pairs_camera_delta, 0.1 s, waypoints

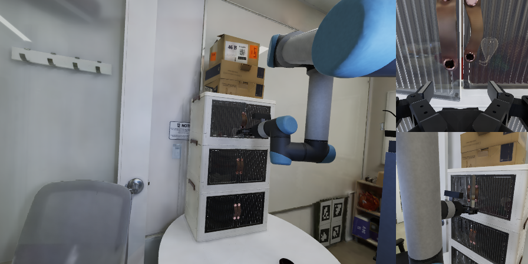R 261 11 888, -32 14 94, 95 5 31, 80. Camera 628, 6 -100 -3

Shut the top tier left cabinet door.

position x=-1 y=-4 z=+13 rotation rx=+0.3 ry=+0.2 rz=+0.0 grip=-1
